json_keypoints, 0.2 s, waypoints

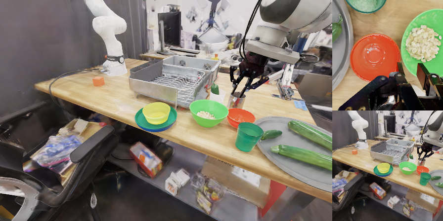R 590 10 150, 7 23 -97, 75 63 21, 26. Camera 263 485 390, 75 -38 -54, -45 -89 1
{"arm": {"points": [580.6, -17.5, 266.6, 572.3, -4.7, 145.3, 606.9, 24.5, 154.9]}}

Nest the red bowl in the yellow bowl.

{"arm": {"points": [547.7, -69.2, 266.1, 536.6, -54.2, 145.3, 570.6, -24.0, 154.9]}}
